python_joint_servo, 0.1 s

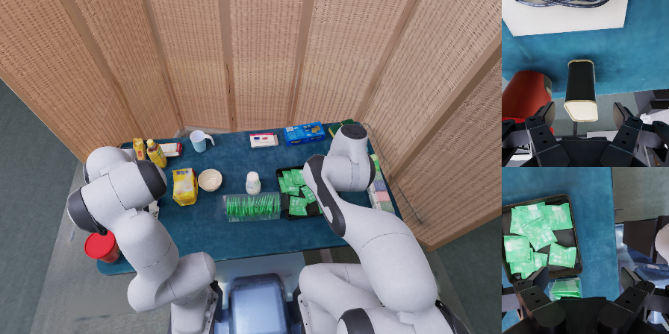R joints 0 -41 -1 -154 0 111 44, 323 -253 317, -2 0 -100, -100 -1 2, 85. L joints 23 15 11 -132 21 111 -22, 264 527 113, -65 2 -76, -5 -100 1, 70. Camera -152 1 1215, 54 3 -84, 2 -100 -2
right.servo_j([0.001, -0.719, -0.011, -2.683, -0.004, 1.942, 0.774])
right.gripper.move(0.085)
left.servo_j([0.407, 0.263, 0.187, -2.309, 0.374, 1.941, -0.387])
left.gripper.move(0.070)

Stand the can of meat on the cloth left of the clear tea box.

left.servo_j([0.407, 0.261, 0.192, -2.318, 0.381, 1.954, -0.385])
